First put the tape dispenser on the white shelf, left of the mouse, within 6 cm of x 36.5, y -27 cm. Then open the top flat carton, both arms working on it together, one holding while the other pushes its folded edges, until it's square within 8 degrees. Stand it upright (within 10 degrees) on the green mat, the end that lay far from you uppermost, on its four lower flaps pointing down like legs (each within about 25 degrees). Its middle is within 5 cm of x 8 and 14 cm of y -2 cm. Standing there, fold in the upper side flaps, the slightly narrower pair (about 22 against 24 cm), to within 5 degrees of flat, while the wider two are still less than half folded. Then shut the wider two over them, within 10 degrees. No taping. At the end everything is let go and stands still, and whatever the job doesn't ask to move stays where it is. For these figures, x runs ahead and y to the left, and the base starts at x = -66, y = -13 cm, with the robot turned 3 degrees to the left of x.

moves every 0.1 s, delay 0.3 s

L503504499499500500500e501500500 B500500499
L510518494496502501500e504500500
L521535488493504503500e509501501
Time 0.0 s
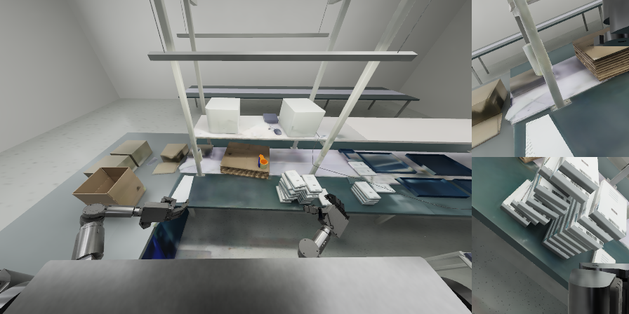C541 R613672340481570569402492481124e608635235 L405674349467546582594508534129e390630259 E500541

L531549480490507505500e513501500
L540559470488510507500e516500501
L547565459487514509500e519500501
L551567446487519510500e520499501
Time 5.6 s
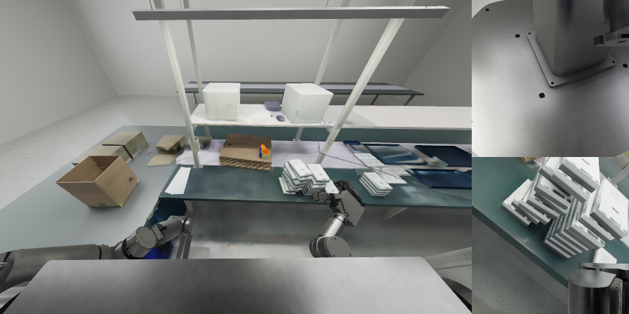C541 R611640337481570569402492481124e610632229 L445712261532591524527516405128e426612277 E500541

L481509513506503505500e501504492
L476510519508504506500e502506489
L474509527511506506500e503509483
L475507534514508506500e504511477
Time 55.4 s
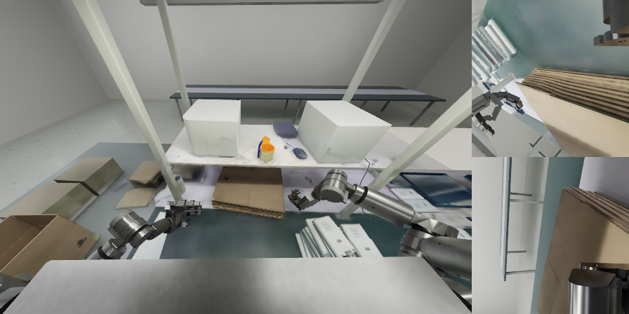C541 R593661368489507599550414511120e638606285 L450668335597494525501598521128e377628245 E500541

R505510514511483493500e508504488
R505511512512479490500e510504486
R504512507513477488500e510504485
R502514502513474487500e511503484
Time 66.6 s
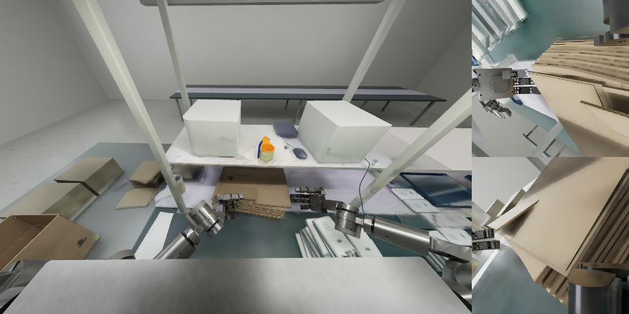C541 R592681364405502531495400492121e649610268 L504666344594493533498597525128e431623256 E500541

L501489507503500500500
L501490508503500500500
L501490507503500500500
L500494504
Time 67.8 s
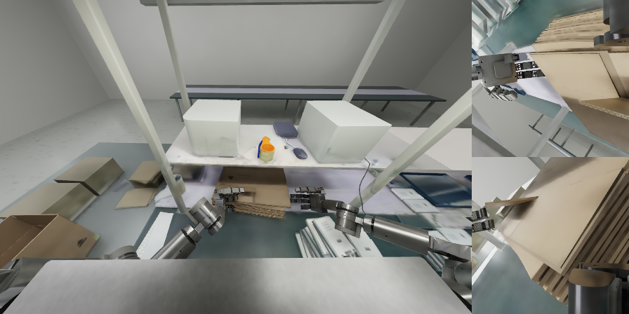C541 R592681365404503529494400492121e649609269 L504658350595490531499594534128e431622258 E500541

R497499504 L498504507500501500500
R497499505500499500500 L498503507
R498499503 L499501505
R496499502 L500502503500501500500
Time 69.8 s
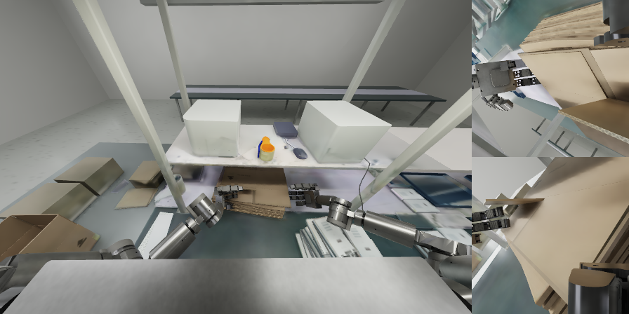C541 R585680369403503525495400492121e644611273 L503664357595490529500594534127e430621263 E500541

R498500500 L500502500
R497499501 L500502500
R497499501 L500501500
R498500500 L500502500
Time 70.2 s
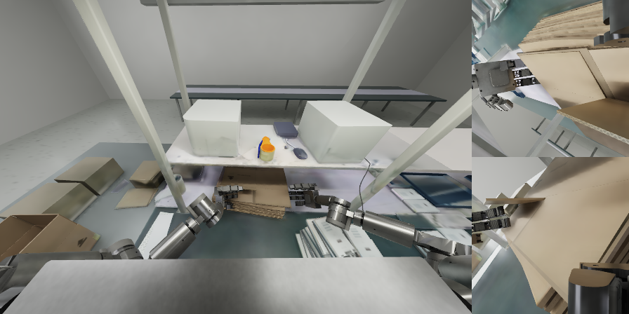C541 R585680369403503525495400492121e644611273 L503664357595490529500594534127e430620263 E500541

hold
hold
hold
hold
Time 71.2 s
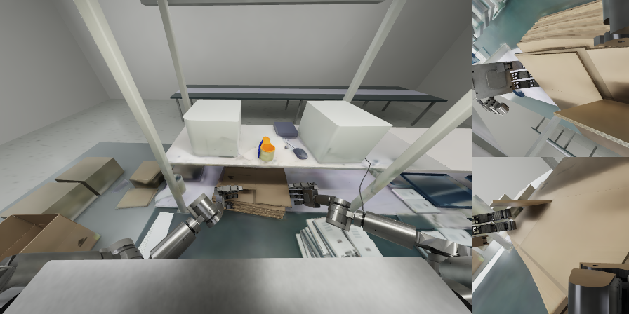C541 R582677369403502525495401490122e644612272 L503665358595490529500594534126e430620263 E500541

R498489497503500500500
R497487497504500500500
R497490497503500500500
R496490496504500500500
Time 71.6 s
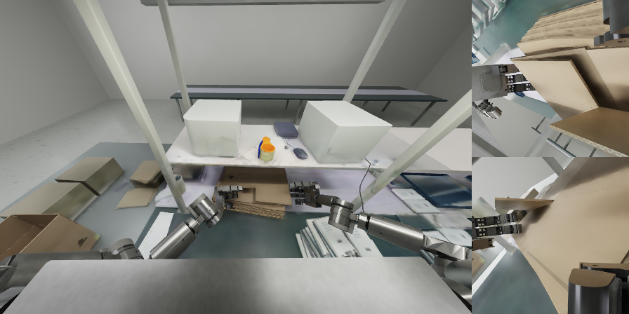C541 R582672368403501525495401485123e646612269 L503665358595490529500594534126e430620263 E500541

R495488496505500500500
R496490496504500500500
R495490496504500501500
R495489495504499500500
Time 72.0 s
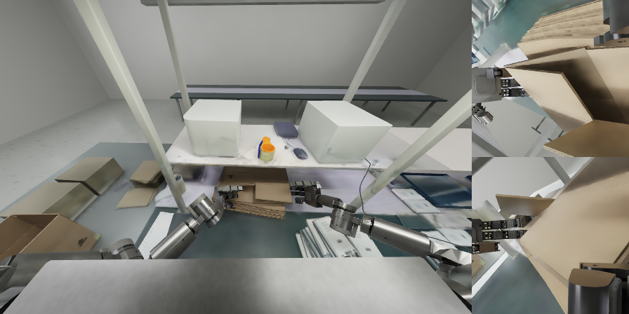C541 R581667366403499526495402479123e647613266 L503665358595490529500594534126e430620263 E500541

R496490496504499500500
R495490497504500500500
R493489496504500500500
R494490496504500500500
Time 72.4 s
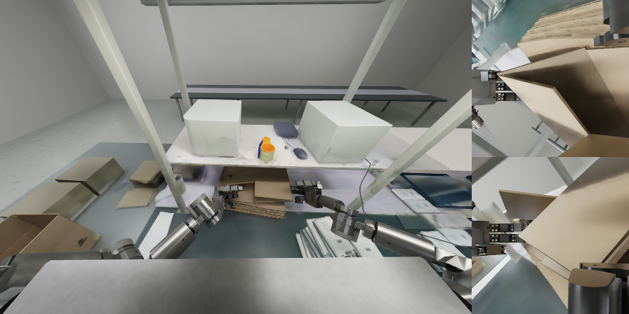C541 R579662365403497525496404473123e647615263 L503665358595490529500594534126e430620263 E500541

R493492496504500500500
R492491496504500501500
R493491497504500501500
R492492497504500500500
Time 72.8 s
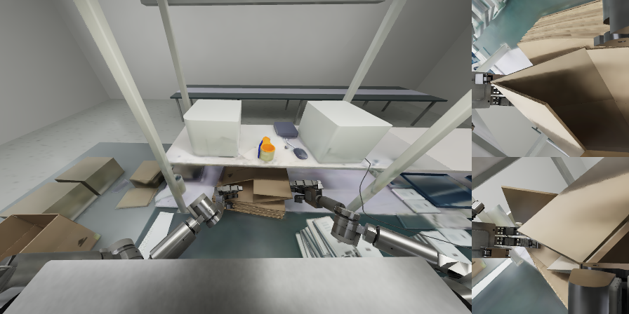C541 R576658363403496525496406467123e646616260 L503665358595490529500594534126e430620263 E500541

R490491497504500500500
R491492497503500500500
R492493497503500500500
R490492497504500500500
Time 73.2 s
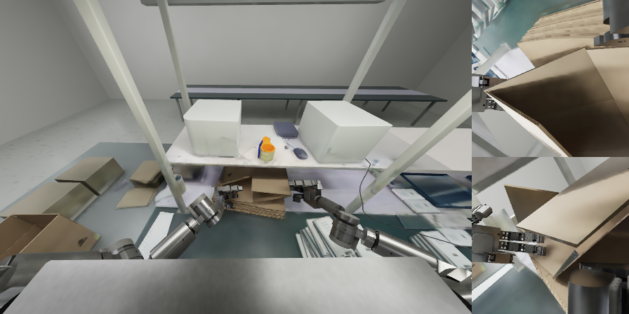C541 R573654362403493525497408461123e644619257 L503665358595490529500594534126e430620263 E500541

R491493497504500500500
R491492497504500500500
R490491497504500500500
R491493498503500501500
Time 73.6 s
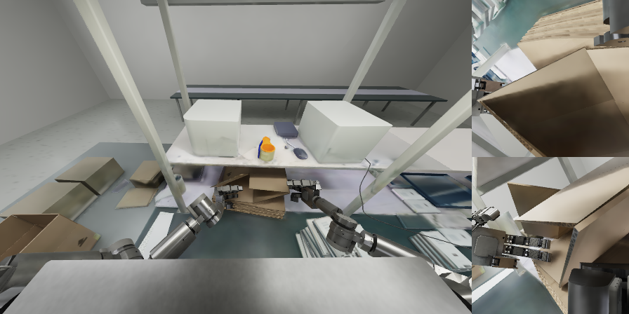C541 R569651361403492524497410456123e641622255 L503665358595490529500594534126e430620263 E500541

R490494498503500501500
R488493497504500500500
R490494497503500500500
R490494498503500500500
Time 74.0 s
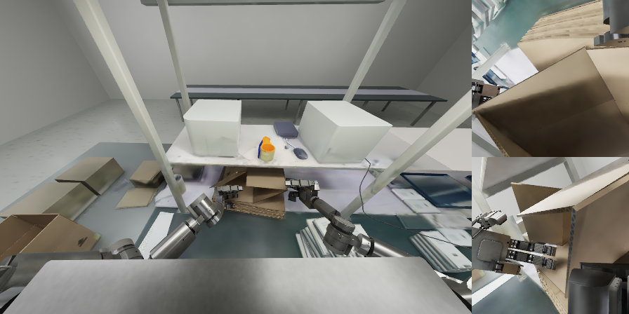C541 R565648360403490524497413452123e638624253 L503665358595490529500594534126e430620263 E500541

R488494499503500500500
R490496499502500500500
R489496499503500500500
R487496500503500500500
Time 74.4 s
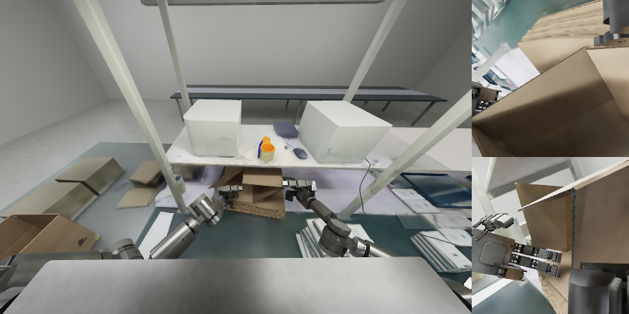C541 R560645358403489523497415447123e634627252 L503665358595490529500594534126e430620263 E500541

R489497500502499500500
R489497500502500501500
R487497500503500501500
R488498500
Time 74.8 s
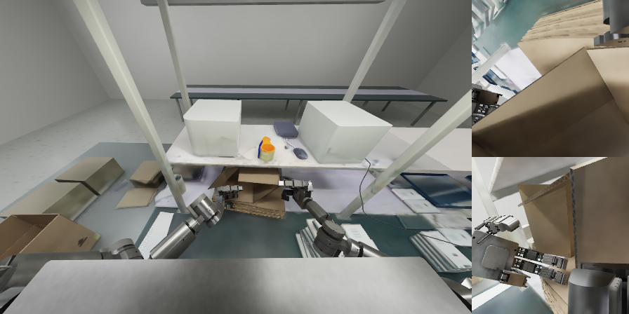C541 R555644358403487523498417444123e630629252 L503665358595490529500594534126e430620263 E500541

R488498500502500500500
R487498500503500500500
R489498500
R488499500502500500500
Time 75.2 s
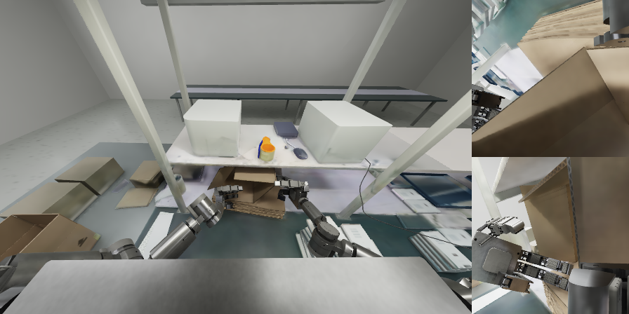C541 R550643358404486522499419441123e626630252 L503665358595490529500594534126e430620263 E500541

R487499501e484505498
R489500500
R489500500
R490501501501500500500
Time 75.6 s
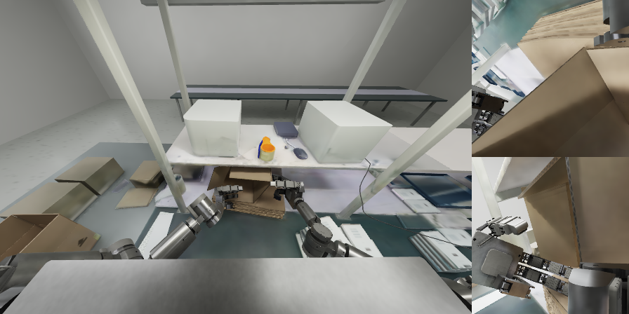C541 R545643358404485522499421439123e621632252 L503665358595490529500594534126e430620263 E500541

R490501501
R492501501
R493501501
R493501501
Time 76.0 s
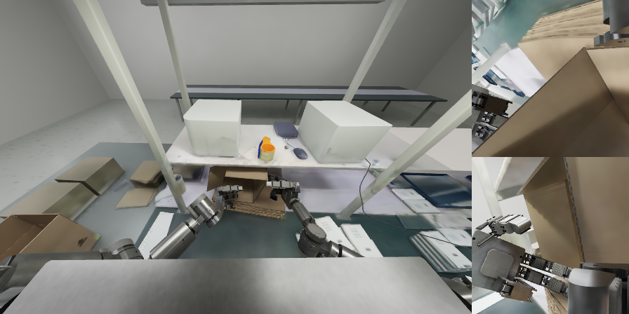C541 R541643358404485521499422438123e616633252 L503665358595490529500594534126e430620263 E500541

R494501501e490502497
R495501501e490502496
R495500501
R495501500
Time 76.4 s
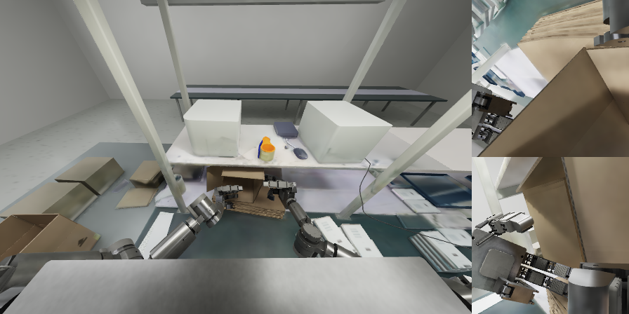C541 R537644359403485521499422438122e613634252 L503665358595490529500594534126e430620263 E500541

R496501500
R497500500
R497500500
R497501501
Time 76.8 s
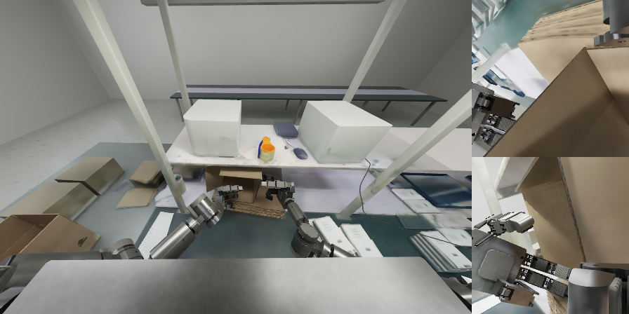C541 R535644359404485521499422438122e610634252 L503665358595490529500594534126e430620263 E500541

R497501501
R497500500
R498500500
R498500500
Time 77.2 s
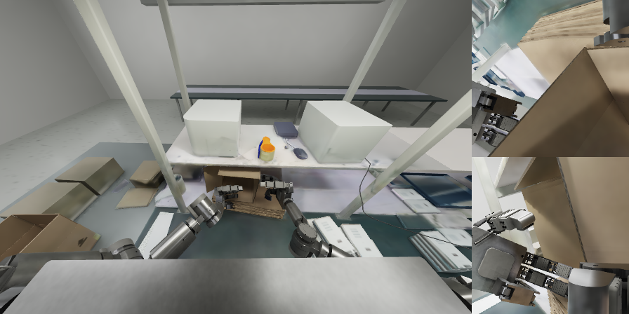C541 R534645359403485521499422438123e609634252 L503665358595490529500594534126e430620263 E500541

R497500500e494501496
R497500500e493501496
R498500501
R498500501
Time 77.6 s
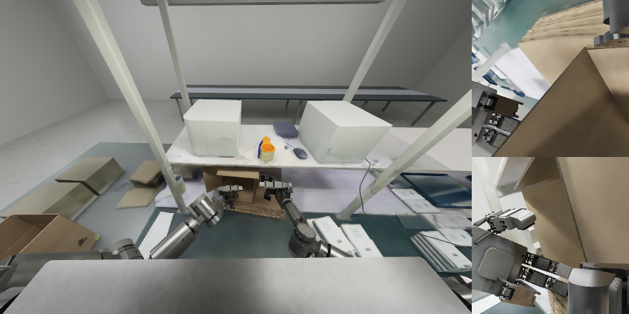C541 R533645359404485521499422438123e608634252 L503665358595490529500594534126e430620263 E500541

R498500500
R498500500
R498500500
R498501500
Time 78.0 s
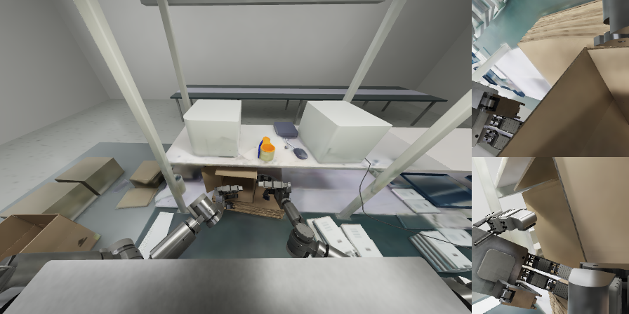C541 R532645359404484521499422438123e606635251 L503665358595490529500594534126e430620263 E500541

hold
hold
hold
hold
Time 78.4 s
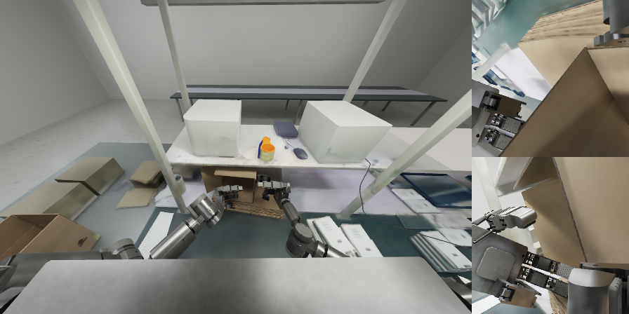C541 R531645359403485521499422438123e606635251 L503665358595490529500594534126e430620263 E500541

L500494498
L500488498
L500489498
L498493496
L497496494
L497497494
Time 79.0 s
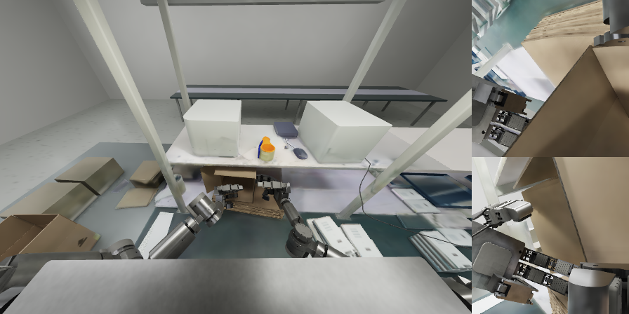C541 R531645359403485521499422438123e606635251 L503662357595490529500594534127e430621263 E500541

L498497494
L498498495
L498498495
L498499497
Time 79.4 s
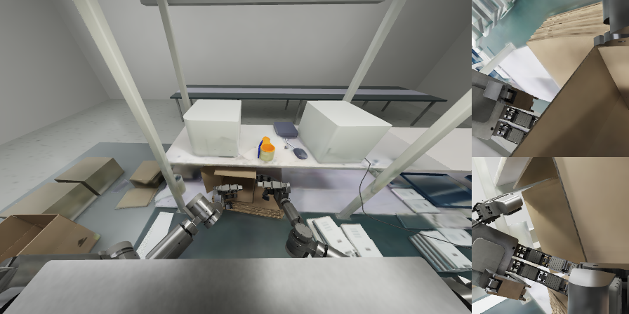C541 R531645359403485521499422438123e606635251 L502660355595490529500594534127e429622261 E500541

L498499497
L498499496
L499499496
L499499497
